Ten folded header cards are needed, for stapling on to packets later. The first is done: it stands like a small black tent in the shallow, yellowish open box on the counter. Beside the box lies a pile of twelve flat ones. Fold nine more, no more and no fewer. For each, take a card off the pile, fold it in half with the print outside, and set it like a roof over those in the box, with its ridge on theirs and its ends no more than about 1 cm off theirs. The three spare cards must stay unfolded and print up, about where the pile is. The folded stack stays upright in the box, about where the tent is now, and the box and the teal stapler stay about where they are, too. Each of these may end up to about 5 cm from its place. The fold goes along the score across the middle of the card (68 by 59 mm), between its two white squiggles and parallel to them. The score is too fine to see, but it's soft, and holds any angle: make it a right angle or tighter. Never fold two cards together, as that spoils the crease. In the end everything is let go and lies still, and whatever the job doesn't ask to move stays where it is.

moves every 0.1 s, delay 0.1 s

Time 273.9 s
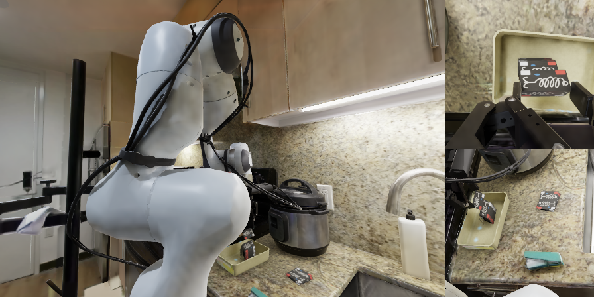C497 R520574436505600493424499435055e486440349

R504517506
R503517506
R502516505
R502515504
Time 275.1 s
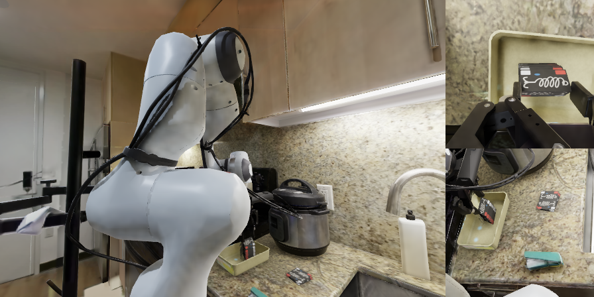C497 R520582436506599492424499435055e487442355

R500502499
hold
hold
hold
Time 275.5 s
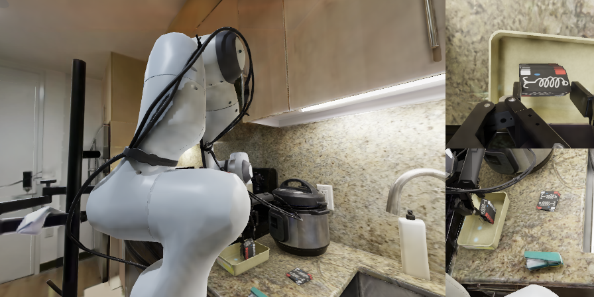C497 R521583436506600493424500435055e487442355

hold
hold
R500498499500500500510
R500499499500500500510
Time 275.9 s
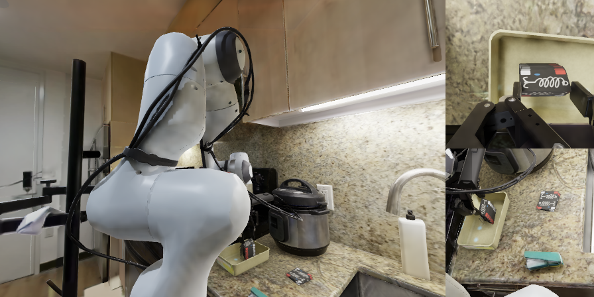C497 R521583436506600493424501435055e487442355

R500499499500500500509
hold
R500487499
R500475499
